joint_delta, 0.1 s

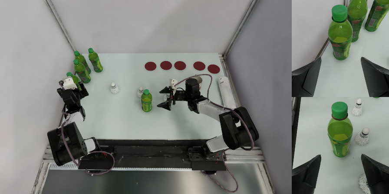R joints 21 83 36 24 -57 -19, 278 -52 149, 17 96 -21, 98 -17 0, 86. L joints 24 71 24 34 0 1, 343 454 147, 90 38 -22, 39 -92 0, 85. Camera -178 4 939, 51 3 -86, 1 -100 -2

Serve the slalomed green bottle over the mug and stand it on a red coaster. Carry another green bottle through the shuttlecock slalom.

R541547513558561526500 L499586535556502500501
